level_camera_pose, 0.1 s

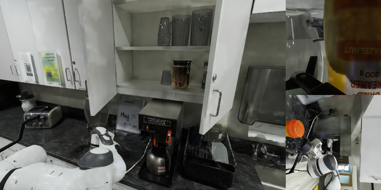R -382 678 995, -63 26 73, -76 0 -65, 88. Camera 778, 0 30 96, 100 0 0
R405669499437526573424500435088

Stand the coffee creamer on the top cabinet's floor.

R405669498437526573424500435088
